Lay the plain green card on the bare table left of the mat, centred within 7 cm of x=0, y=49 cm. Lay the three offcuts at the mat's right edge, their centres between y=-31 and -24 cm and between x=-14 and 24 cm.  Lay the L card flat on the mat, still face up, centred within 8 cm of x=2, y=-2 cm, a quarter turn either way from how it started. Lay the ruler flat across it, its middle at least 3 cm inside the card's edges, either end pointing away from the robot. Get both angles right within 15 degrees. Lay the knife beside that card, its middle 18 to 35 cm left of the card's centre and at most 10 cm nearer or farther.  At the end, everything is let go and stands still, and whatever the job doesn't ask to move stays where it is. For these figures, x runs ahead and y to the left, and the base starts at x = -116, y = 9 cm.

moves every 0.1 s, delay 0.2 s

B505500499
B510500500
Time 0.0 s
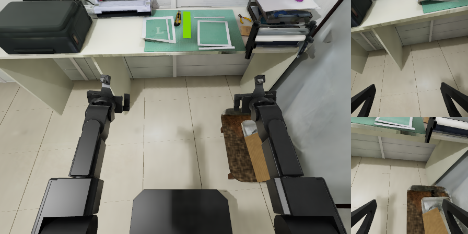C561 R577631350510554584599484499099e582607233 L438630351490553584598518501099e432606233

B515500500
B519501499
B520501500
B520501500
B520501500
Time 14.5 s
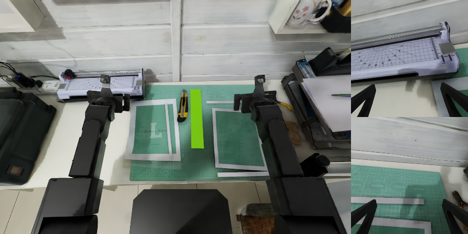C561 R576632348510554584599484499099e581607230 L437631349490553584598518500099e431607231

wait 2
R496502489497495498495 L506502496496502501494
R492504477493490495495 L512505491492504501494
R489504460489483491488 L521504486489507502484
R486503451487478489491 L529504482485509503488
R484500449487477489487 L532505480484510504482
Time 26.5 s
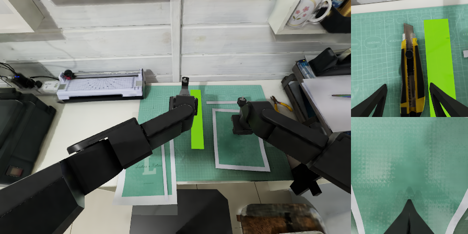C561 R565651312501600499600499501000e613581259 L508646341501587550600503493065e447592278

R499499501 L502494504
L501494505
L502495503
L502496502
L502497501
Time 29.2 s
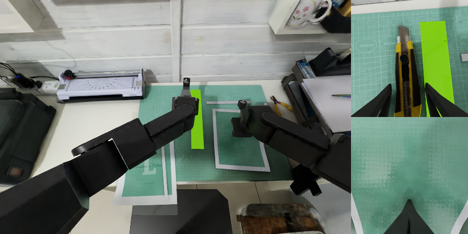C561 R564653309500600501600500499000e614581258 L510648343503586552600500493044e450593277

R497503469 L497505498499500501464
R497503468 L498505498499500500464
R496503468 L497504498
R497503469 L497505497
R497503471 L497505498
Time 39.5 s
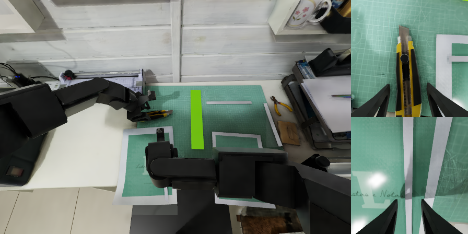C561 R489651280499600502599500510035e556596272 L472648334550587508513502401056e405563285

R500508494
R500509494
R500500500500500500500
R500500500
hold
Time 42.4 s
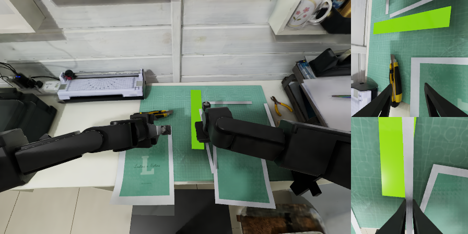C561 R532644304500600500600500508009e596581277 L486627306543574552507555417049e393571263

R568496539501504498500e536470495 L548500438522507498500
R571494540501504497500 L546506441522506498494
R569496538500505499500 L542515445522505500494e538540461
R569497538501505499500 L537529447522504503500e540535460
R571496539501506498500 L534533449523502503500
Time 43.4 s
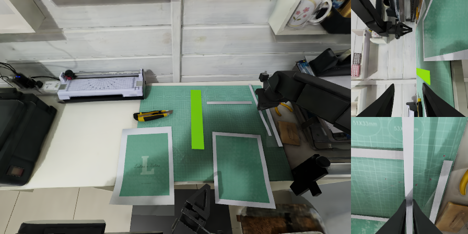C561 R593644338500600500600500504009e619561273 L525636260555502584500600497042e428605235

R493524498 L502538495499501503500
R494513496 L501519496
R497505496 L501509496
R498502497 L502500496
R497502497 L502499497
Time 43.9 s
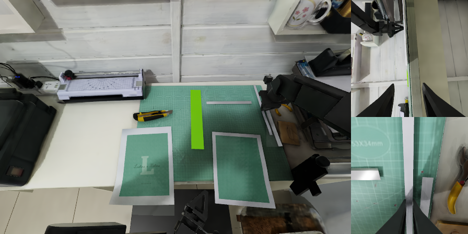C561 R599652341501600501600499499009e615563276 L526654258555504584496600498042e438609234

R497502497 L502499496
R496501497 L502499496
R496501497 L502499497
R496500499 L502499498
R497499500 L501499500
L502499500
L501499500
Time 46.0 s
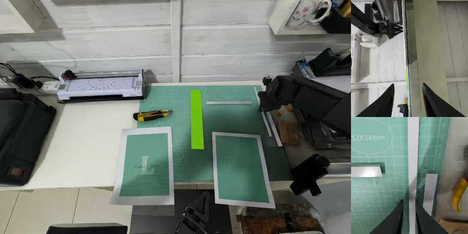C561 R596652339500600498600500499017e615563276 L528654257555505583497600497042e440609233

R487478515503476499506 L515500498
R483486514502472498506 L504501499
R480493512501472498506
R477496514501472498500
R477498516501472498506
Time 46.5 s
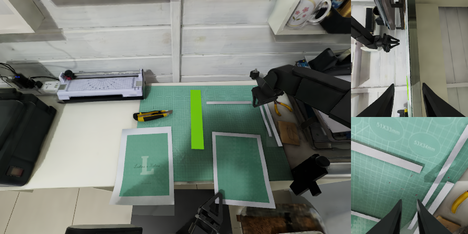C561 R586644341498600499592502539023e616558279 L537653256555504583498600496042e448610233

R481497517501474498505
R485497518502475497506
R485497518502474497500e476494521
R486501516501473497505e472495521
R487505516501475499500
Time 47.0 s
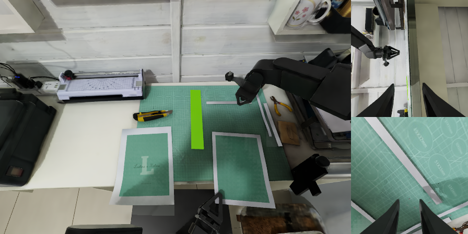C561 R570644346498600499557502582030e606556289 L537653256555504583498600496042e448610233

R497510515501475497506
R504514513501475496500
R510514509501483496500
R512510508501489496500
R515503508501495496500
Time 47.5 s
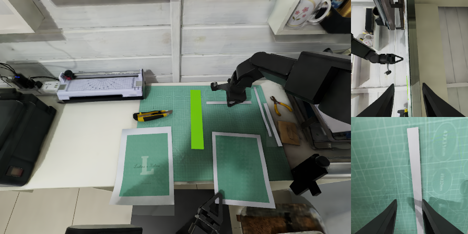C561 R560650349497600499508501600037e591554299 L537653256555504583498600497042e448610232

R514497509501500496500
R510494509502502498500
R509494509502501498500
R508495507
R509494508502501498500
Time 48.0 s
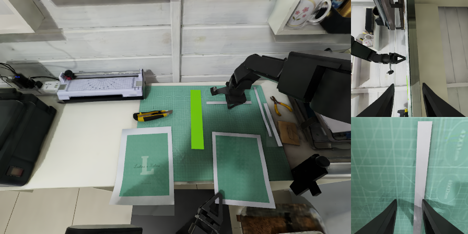C561 R562653349498600498499502600037e586554301 L537653256555504583498600497042e448610232

R508495507
R506498503
R505499502
R503499500
R502499501
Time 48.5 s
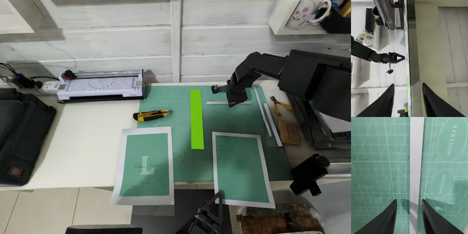C561 R563652350499600499500501600037e586553302 L537653256555504583498600497042e448610232

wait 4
R500504504 L507499501
R500508507 L514498502
R498508505 L512497502
R495506502 L508495502
R496505499 L502498502
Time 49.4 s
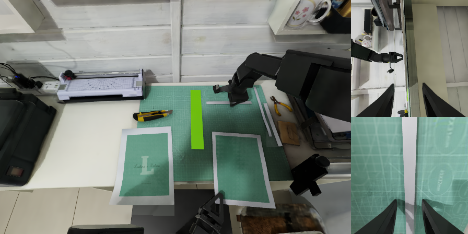C561 R565654352499600500500500600037e583553302 L538654256555505583496600497042e449610232

R496506498 L501499502
R497504499
R497503499 L500499502
R497503499 L500499502
R496503499
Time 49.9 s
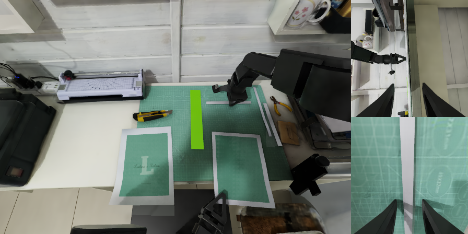C561 R564654353499600499500501600037e580553304 L540653256555504583497600497042e450610232

R496503499
R496503499
R496503499
R496503499
R496503498
R496503496
R496503497
R497503497
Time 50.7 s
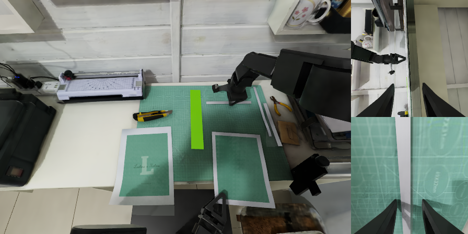C561 R565654354500600500500500600037e580553304 L540653256555505583497600497042e450610232

R497503497
R497503497
R497503496499500500471 L500499500500500500460
R497503496499500500471 L500499500500500500460
R500500500500500500500 L500500500 B500500500
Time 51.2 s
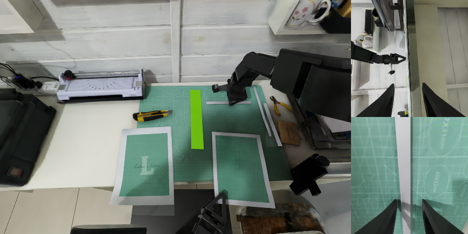C561 R565654354501600500500500600031e579553304 L540653256555505583497600496035e450610232

R500500500500500500514 L500500500500500500521
R499500501501500500514 L500501500500500501526
R499500500500500500509 L500500500500500500517
hold
hold
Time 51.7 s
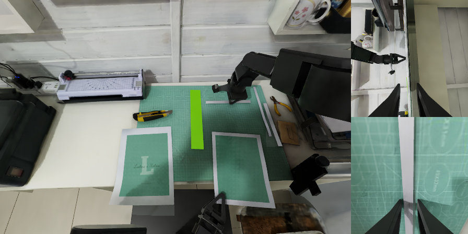C561 R565654354502600500500500600023e579553304 L540653256555505583497600496025e450610232

hold
hold
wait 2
R501500500500500500485 L500500500500500500474
R501500500500500500485 L500500500500500500474
R501500500500500500493 L500500500500500500488
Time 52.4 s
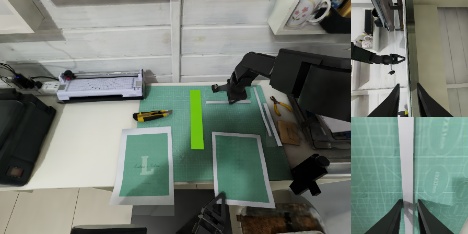C561 R565654354501600500500500600020e579553304 L540654256555505583497600496019e451610232

hold
hold
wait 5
R500488499 L496490502502500499499
R501477498 L492479504505499497499
R501470493501511503500 L472475505504499497499
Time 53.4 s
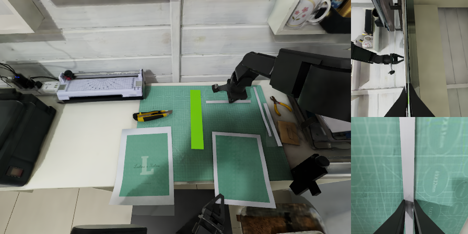C561 R565654354503600500501500600012e581553303 L540653256555504583497600497002e449610233

R510468490502522503500 L453480506
R515477479502525505500 L434484505
R518491465500524504500 L430485505
R518497459500523504500 L432478508
R518494462501523504500 L434474510500500498499
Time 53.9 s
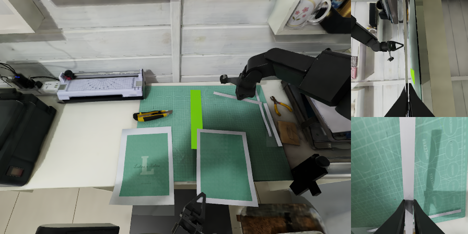C561 R571643351504600501530498595012e600553295 L524648257555502584497600500001e434608233

R519491463501523503500 L436466514498500499499e434463501
R520492462501524503500e536507455 L438462515497501500499e435457501
R520493462501524503500e532505455 L437458518497499499499
R520493461500524503500 L439461515497500500499
R522491463501524502500 L438465517498499500499
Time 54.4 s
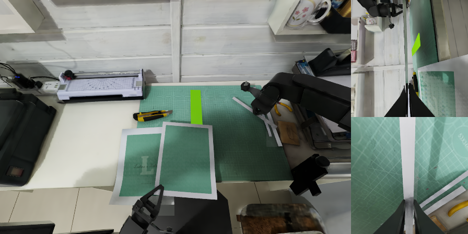C561 R586645330503600500575498566012e622559272 L486638262555507583494600495001e400590235

R522491465502525502500 L437469515497499501499
R521495465501524502500 L436477511496499502499
R519497467501524502500 L434479510497498502499e469448496
R509507480501521502500 L433487508496498503499e475453495
R501516491501518502500 L430492508496498504499
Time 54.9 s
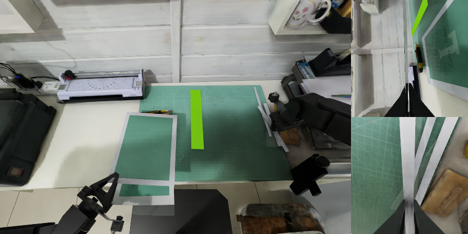C561 R600646312502600500598498521012e632559255 L453627270552515584492599487001e379565238

R495517499500510503500 L427502505499498504499
R494517500499503502500 L426508504502498503499
R500508501e496508498 L427519500502498503499
R502502500e499504497 L429523498503499503499
L443531497502500503499
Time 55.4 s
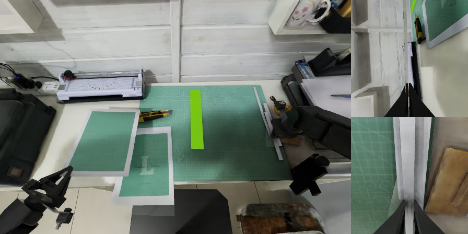C561 R601653308500600501600500500012e631563250 L417624274547516587494599485001e372552236

L459536496502501503499e519540496
L482537495501504501499e518538481
L490533494502501499499
L495528499503499499499
L496523503504499501499
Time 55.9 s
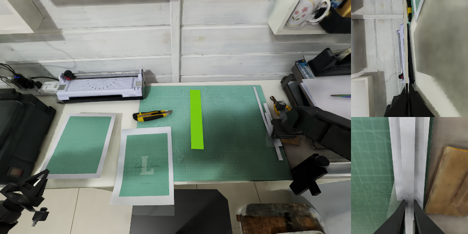C561 R602653308500600500600500500012e631564250 L394639274546513588494599489001e379567235

L496513501
L496503500e502503491
L498499499e498497493
L494498498
L497498499
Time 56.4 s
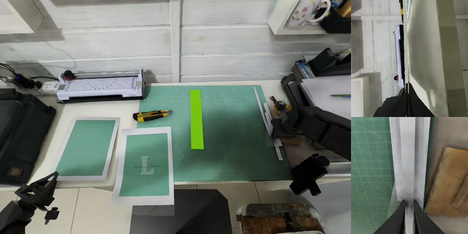C561 R601653308500600501600500499012e631564250 L395648275547510588495600492001e386577229

L499498499
hold
hold
hold
hold
hold
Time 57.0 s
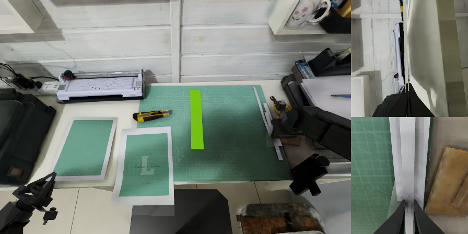C561 R601653308500600501600500499012e631564250 L393647274546510588494599492001e385577228

hold
hold
R500499500500500500510 L501496501498500500514
R500499500500500500510 L501493502496500501514
R499487500500500500507 L502494501489501505517
R497475501 L502496505484501508508
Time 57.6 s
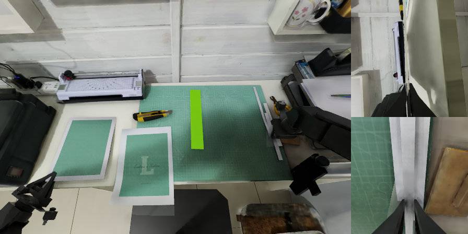C561 R601653308500600501600500499017e631564250 L392647274545513589493599489008e384574229

R475468510502499501507 L502496503479502508512e473449520
R459467516503499501507 L502496502477501510509e474443510
R437476526504497502513 L502491507480497509512
R418489528503496503510 L509489510480500508508
R411497524501496503514 L508492500483499505508
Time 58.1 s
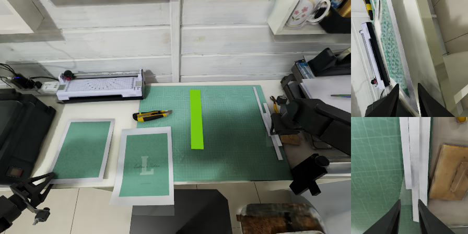C561 R595644311502600498600498494028e629564253 L390649272538552576474585455030e373554237

R418496523501496502510 L506492492488500503505
R427494526502498501514 L501498478493500502500
R433496526501500500510 L499497470
R433498525501500499513 L512501453505497497500
R433499526501500499509 L525502440511495496500
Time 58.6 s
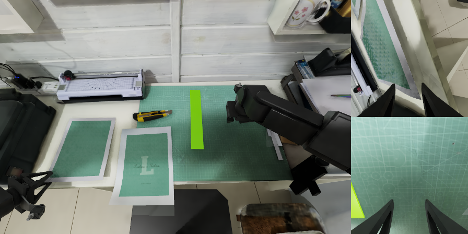C561 R555643322499600500600501497049e607576272 L390646269531571563466570437040e369540238

R439506523501500499514e443498534 L545511437512495493500
R448513522501501498510e445497528 L557515446514495491500
R475520513499500497509 L564517468516494492500
R495525507499501498505 L563517486517493494500
R508518502 L568515498519493493500e532551462
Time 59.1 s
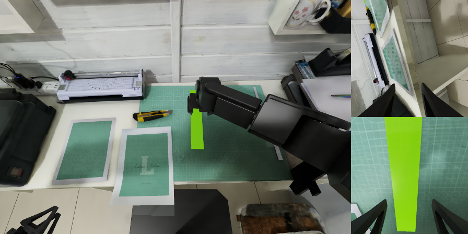C561 R523645332498600501600502497068e581579287 L410645243532549581479587455040e375558230

R510510498499503498500 L568515498518492493500e539550458
R504503498 L567514497517491494500
R502500499 L568514500516492495500
R502500500 L568512507511494497500
R503500500e503495504 L569511509505497499500e546531480
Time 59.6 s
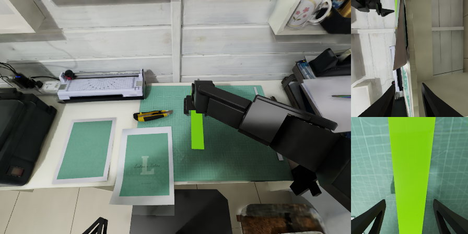C561 R523651334500600501600500497071e576580287 L446650239529515595496599486040e392583212

Re502494504 L565504514504499498500e540524486
R504498501 L559502516504497499500
R504496504 L549501522503499499500
R502496504 L535501529
R500497503 L519500533
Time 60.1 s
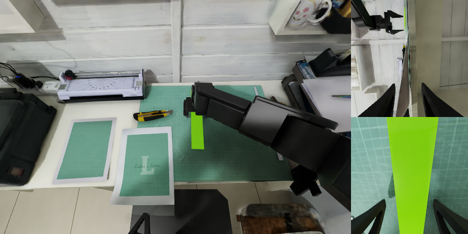C561 R523652332499600499600501496071e576580287 L478653243526505597498600496040e412597205

L514499529
L511497517
L509496509
L507497504
L506498503
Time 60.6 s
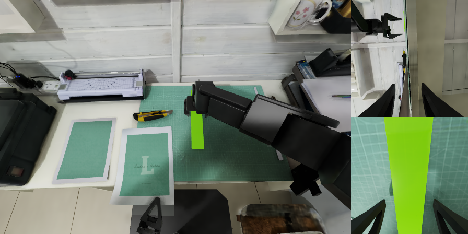C561 R524651333500600501600500496071e577579288 L485654253525504597497600497040e417601209

L506498503
L505498503
L503498502
hold
hold
